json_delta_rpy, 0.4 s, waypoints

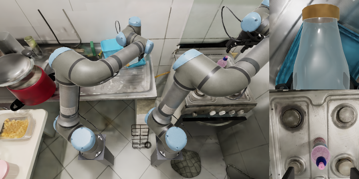R 496 -656 309, 0 0 -100, 0 100 0, 88. L 622 -38 132, 0 0 -100, 73 69 0, 77. Camera -196 -25 981, 53 0 -85, 0 -100 0

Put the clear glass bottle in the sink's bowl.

{"right": {"position": {"x": 0.0, "y": 0.1, "z": -0.1}}, "left": {"position": {"x": 0.3, "y": -0.2, "z": 4.2}, "grip": 0.42}}
